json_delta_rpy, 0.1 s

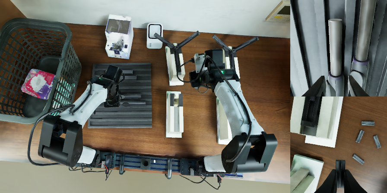R 394 -190 153, 39 13 -91, 29 -96 -1, 8. L 280 180 67, 7 -2 -100, 99 10 7, 24. Camera 51 20 897, 30 2 -95, 7 -100 1

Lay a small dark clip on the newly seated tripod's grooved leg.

{"right": {"position": {"x": 11.2, "y": 9.1, "z": 2.7}, "rotation": {"roll": 0.0, "pitch": -0.2, "yaw": -0.8}, "grip": 0.00}}
